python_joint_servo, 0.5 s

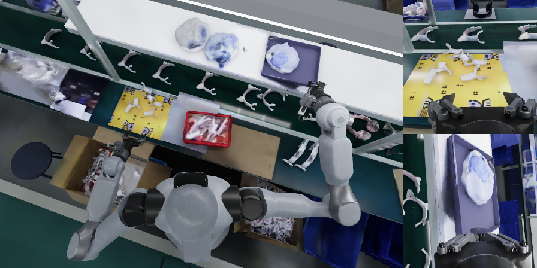R joints -130 4 132 106 -2 -29 -68, 512 -534 502, 84 -17 -52, 48 -23 85, 0. L joints 104 -43 -57 -128 -49 36 2, 421 328 138, 79 -21 -57, -26 -97 0, 90. Camera 1 -21 1312, 32 -2 -95, -3 -100 1
right.servo_j([-2.262, 0.074, 2.301, 1.847, -0.032, -0.498, -1.179])
right.gripper.move(0.000)
left.servo_j([1.812, -0.754, -0.988, -2.236, -0.853, 0.626, 0.031])
left.gripper.move(0.090)

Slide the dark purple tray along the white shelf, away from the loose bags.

right.servo_j([-2.272, -0.191, 2.277, 1.579, -0.214, -0.579, -1.328])
